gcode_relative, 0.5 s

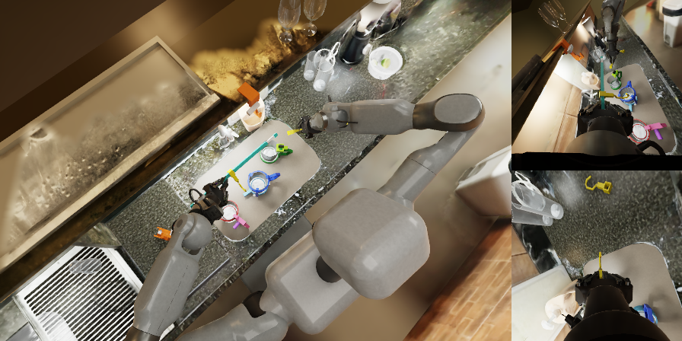R 443 -338 104, 39 5 -92, -88 33 -35, 12. L 408 53 288, 43 -62 -65, -87 -7 -50, 12. Camera 132 133 1272, 23 -18 -96, -62 -79 0

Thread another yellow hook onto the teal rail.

T1 G91 G1 X65.9 Y38.3 Z93.3 A9.6 B-16.6 C-15.0 S0.0
T2 G91 G1 X0.0 Y0.0 Z0.0 A0.0 B0.0 C0.0 S0.0
